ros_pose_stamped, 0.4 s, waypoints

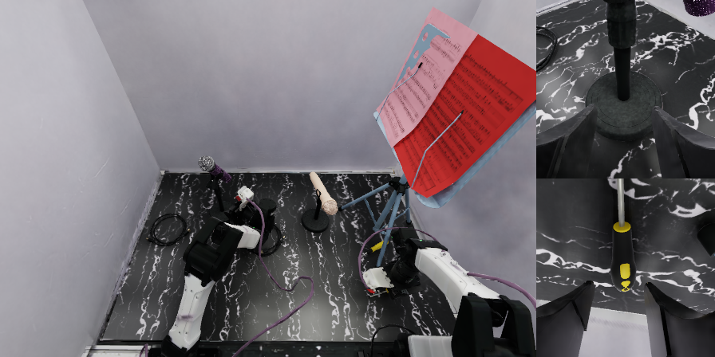R 207 -362 51, -2 -4 -100, 97 26 -3, 45. L 485 213 87, 63 77 -6, 78 -63 0, 51. Camera -108 71 885, 69 0 -73, 0 -100 0
right_pose: {position: {x: 0.2074, y: -0.3620, z: 0.0510}, orientation: {x: 0.610, y: 0.793, z: -0.020, w: 0.004}}
right_gripper: {position: 0.0452}
left_pose: {position: {x: 0.4845, y: 0.2134, z: 0.0870}, orientation: {x: -0.657, y: -0.314, z: -0.619, w: 0.292}}
left_gripper: {position: 0.0509}

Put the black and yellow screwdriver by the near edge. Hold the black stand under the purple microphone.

right_pose: {position: {x: 0.2093, y: -0.3639, z: 0.0089}, orientation: {x: 0.612, y: 0.790, z: -0.017, w: 0.006}}
right_gripper: {position: 0.0445}
left_pose: {position: {x: 0.5243, y: 0.2632, z: 0.0774}, orientation: {x: -0.657, y: -0.316, z: -0.618, w: 0.294}}
left_gripper: {position: 0.0360}
